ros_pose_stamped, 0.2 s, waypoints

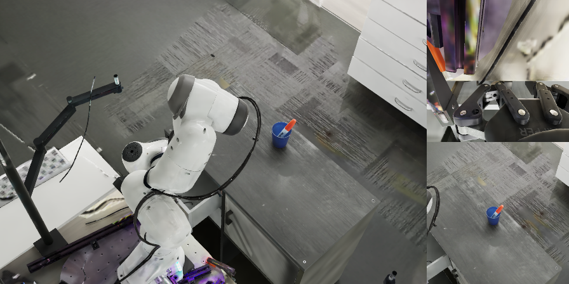R 145 245 304, 16 2 -99, 0 100 2, 46. Camera -337 -623 2017, 38 43 -82, 75 -66 0
pose: {position: {x: 0.1452, y: 0.2452, z: 0.3037}, orientation: {x: 0.000, y: 0.997, z: 0.008, w: 0.082}}
gripper: {position: 0.0463}

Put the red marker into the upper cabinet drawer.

pose: {position: {x: 0.1706, y: 0.2346, z: 0.3600}, orientation: {x: 0.004, y: 0.996, z: 0.000, w: 0.086}}
gripper: {position: 0.0464}
